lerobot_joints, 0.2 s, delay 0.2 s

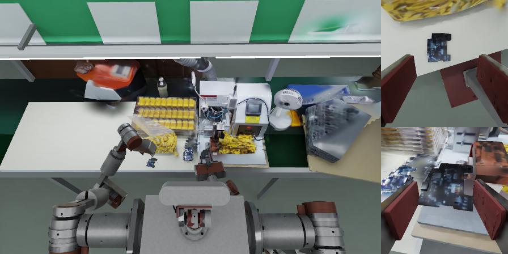R joints 99 -93 -129 -101 -29 59 36, 432 -63 73, 86 14 -50, 15 -99 -1, 51. L joints -112 -87 126 -118 -25 124 -36, 435 261 128, 5 -16 -99, -26 -96 14, 54. Camera -91 -1 1302, 51 2 -86, 1 -100 -2
{"right_j1.pos": 99.0, "right_j2.pos": -93.1, "right_j3.pos": -129.2, "right_j4.pos": -101.3, "right_j5.pos": -28.8, "right_j6.pos": 58.6, "right_j7.pos": 35.8, "right_grip.pos": 60, "left_j1.pos": -111.9, "left_j2.pos": -87.3, "left_j3.pos": 126.4, "left_j4.pos": -118.0, "left_j5.pos": -25.1, "left_j6.pos": 123.6, "left_j7.pos": -36.0, "left_grip.pos": 64}

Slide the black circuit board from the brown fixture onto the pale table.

{"right_j1.pos": 105.3, "right_j2.pos": -94.3, "right_j3.pos": -136.8, "right_j4.pos": -94.7, "right_j5.pos": -17.3, "right_j6.pos": 53.4, "right_j7.pos": 28.6, "right_grip.pos": 48, "left_j1.pos": -111.5, "left_j2.pos": -87.1, "left_j3.pos": 126.6, "left_j4.pos": -118.3, "left_j5.pos": -24.8, "left_j6.pos": 123.4, "left_j7.pos": -36.0, "left_grip.pos": 63}
